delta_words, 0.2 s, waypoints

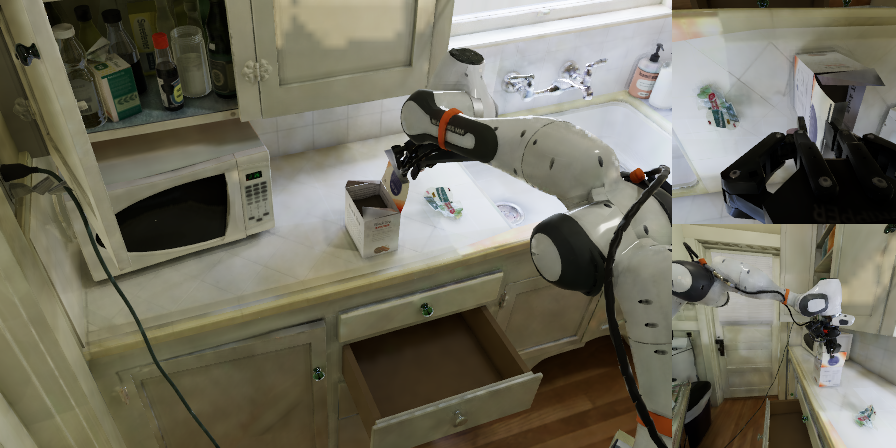R 169 856 1104, -22 96 18, -94 -16 -29, 25. Camera 1075, 0 68 74, 100 0 0

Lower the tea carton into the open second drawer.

R left 6 down 16 away 4 tipnear 2 open 1
